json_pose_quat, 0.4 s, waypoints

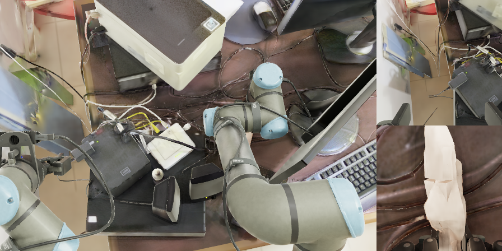R 603 -286 21, 0 0 -100, -28 -96 0, 27. L 370 261 444, 50 3 -87, 1 -100 -3, 87. Camera 82 -57 1462, 33 -1 -94, -4 -100 0
{"right": {"position": [0.603, -0.286, 0.021], "rotation": [0.000, 0.990, -0.142, -0.001], "gripper": 0.027}, "left": {"position": [0.370, 0.261, 0.444], "rotation": [0.014, -0.966, 0.000, -0.257], "gripper": 0.087}}

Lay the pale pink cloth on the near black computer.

{"right": {"position": [0.593, -0.291, 0.051], "rotation": [0.000, 0.998, -0.067, -0.008], "gripper": 0.000}}
